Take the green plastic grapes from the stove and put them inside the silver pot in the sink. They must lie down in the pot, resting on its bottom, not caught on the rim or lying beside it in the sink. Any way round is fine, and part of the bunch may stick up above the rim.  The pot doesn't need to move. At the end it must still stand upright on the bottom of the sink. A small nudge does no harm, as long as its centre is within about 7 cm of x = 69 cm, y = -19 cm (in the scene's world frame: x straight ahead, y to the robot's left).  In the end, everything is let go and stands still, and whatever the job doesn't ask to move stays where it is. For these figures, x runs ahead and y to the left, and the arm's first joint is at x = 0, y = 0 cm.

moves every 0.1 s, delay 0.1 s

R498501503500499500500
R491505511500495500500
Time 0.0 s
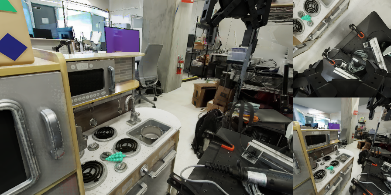C521 R549501342501600501599498514085

R480511523500488500500
R467520537500481500500
R452532550499473500500
R438546561499465500500
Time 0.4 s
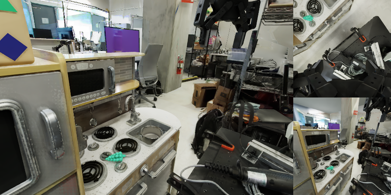C521 R545503346501600502598498522085

R424563568499459500500
R412580571499453500500
R429568554499463500500
R423582550499460500500
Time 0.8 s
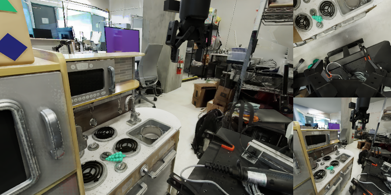C521 R529516362501600501586499551085

R418597545499457500500
R435580533499466500500
R428598529499461500500
R425613522499459500500
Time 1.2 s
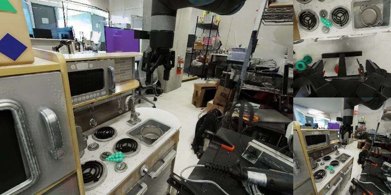C521 R511536374500600501565499576085

R440593515499467500500
R437608509499463500500
R438618501499462500500
R452595498500470500500
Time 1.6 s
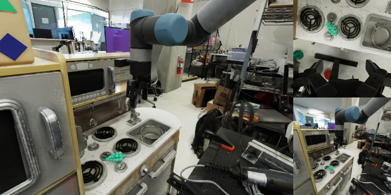C521 R493563379500600500536500593085

R453603492500468500500
R458604487500469500500
R461603483499469500500
R468594482499473500500
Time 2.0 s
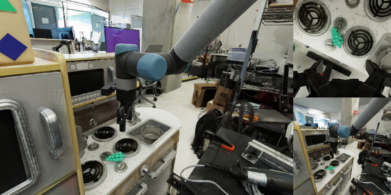C521 R483585378500600501513499599085

R477574483499479499500
R485550487499486499500
R492530491500492499500
R496517494500495500500
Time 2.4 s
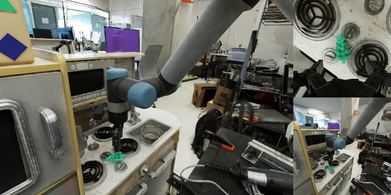C521 R476603375500600500494500600085

R499509496
R500505497
R500504498
R501504497
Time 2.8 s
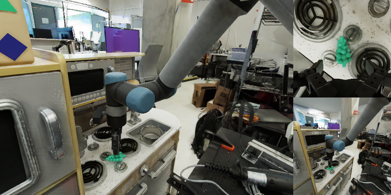C521 R475606374500600501491499600085

R501503497
R501502498
R501501498
hold
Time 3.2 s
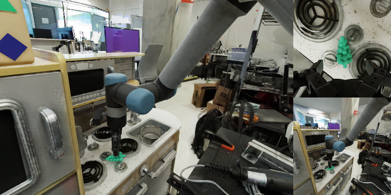C521 R476606374500600500491500600085

hold
hold
hold
hold
R497501501500501500477
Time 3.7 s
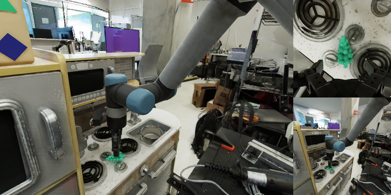C521 R476607373500600500491500600085

R494503501500501500477
R494507501500501500477
R494510501
R495512501500500500487
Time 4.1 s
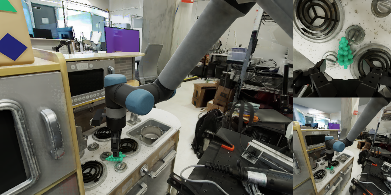C521 R475608373500600500491500600062

R495512501
R496510501
R496509502
R497508502
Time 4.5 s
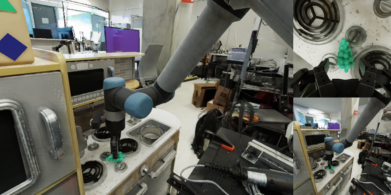C521 R475611373500600500491501600062

R497508502
R498507502
R498507502
R498506502
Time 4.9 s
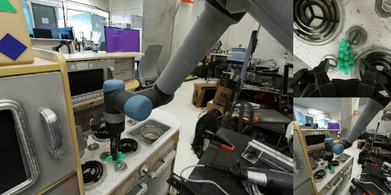C521 R474613373500600499491501600062

R498506502
R498505502
R498505502
R498504502
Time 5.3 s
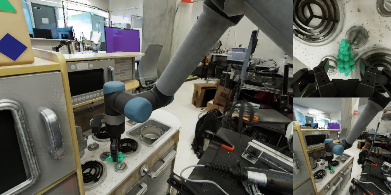C521 R474614373500600499491501600062

R498504502
R498504502
R498504502
R498504502
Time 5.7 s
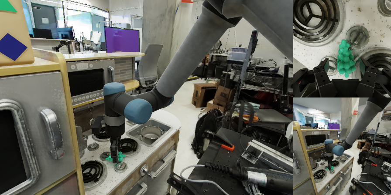C521 R475615373500600499491501600062

R498504502
R497503502
R497503502
R497503502
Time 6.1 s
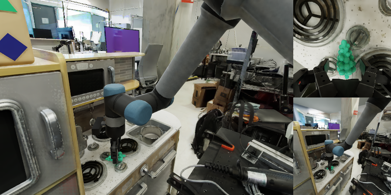C521 R475616373500600499491501600062

R498503502
R498502502
R498501502
R498500503
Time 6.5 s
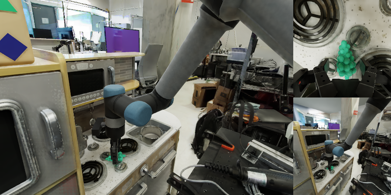C521 R474617373500600499491501600062

R498500503
R498500502
R499500502
hold
hold
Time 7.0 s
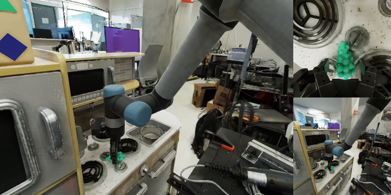C521 R474617373500600500491500600062

hold
R500500500500500500460
R500500500500500500460
R500500500500500500460
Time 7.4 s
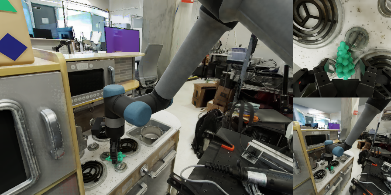C521 R474617373500600500491500600062

hold
R500500500500500500460
R500500500500500500462
R501500500500500500467
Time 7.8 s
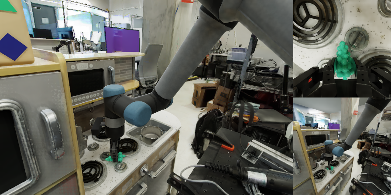C521 R474617373500600500491500600034

R501500500500500500467
R501500500500500500467
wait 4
R501494499
R501488499
R501482499
R500477500
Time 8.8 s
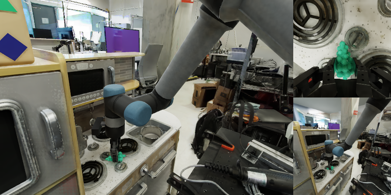C521 R474616373500600500491500600034

R499474501
R499472501
R499472501
R499471501
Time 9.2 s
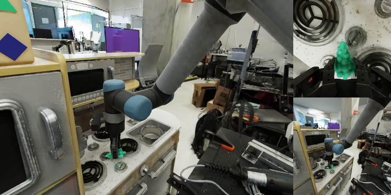C521 R474611373500600500491500600034

R499477501
R499483501
R499489501
R499492501
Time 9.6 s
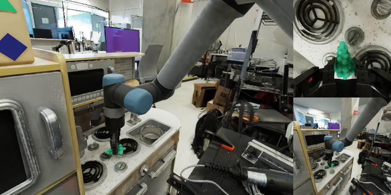C521 R474607373500600500491500600034

R499495501
R499497501
hold
hold
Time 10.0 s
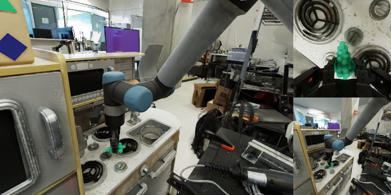C521 R474605373500600500491500600034

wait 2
R506503514
R522506551
R549510599
R547511592
R573515624
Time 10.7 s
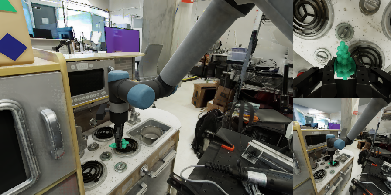C521 R480605387500600500491500600034

R560513595
R583515614
R566513585
R579514592
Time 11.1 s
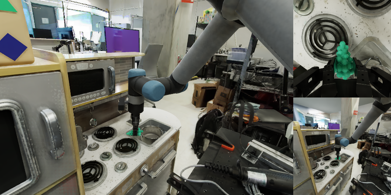C521 R494607410500600500491500600034

R572513578
R556511557
R538509537
R521507519
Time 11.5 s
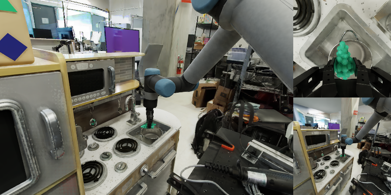C521 R510609429500600500491499600034

R510505509
R505505504
R502504501
R501504500
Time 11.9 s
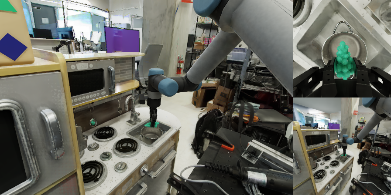C521 R514610433500600500491500600034

R500503499
R499502499
hold
hold
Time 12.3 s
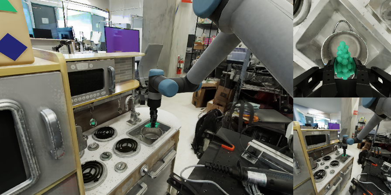C521 R515611433500600500491500600034

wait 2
R500505500
R500511500
R500517501
R500521501
R500517501
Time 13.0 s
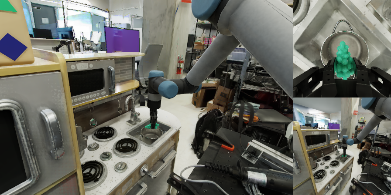C521 R515614433500600500491500600034

R500518501
R500518501
R500519501
R500519501
